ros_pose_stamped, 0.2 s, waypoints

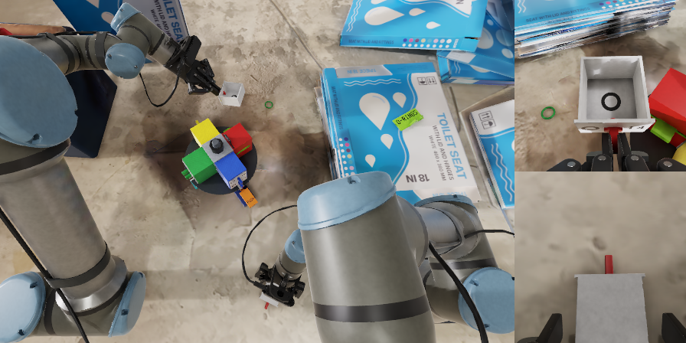R -11 -56 37, -41 20 -89, 43 90 0, 84. L 602 127 233, -19 -68 -71, -96 27 0, 8. Camera 75 7 945, 33 -1 -94, -1 -100 1
right_pose: {position: {x: -0.0111, y: -0.0559, z: 0.0369}, orientation: {x: -0.214, y: -0.948, z: -0.052, w: 0.230}}
right_gripper: {position: 0.0841}
left_pose: {position: {x: 0.6019, y: 0.1266, z: 0.2332}, orientation: {x: 0.559, y: -0.737, z: 0.232, w: 0.303}}
left_gripper: {position: 0.0080}

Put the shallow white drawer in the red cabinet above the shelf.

right_pose: {position: {x: -0.0131, y: -0.0557, z: 0.0330}, orientation: {x: -0.215, y: -0.948, z: -0.052, w: 0.230}}
right_gripper: {position: 0.0836}
left_gripper: {position: 0.0000}
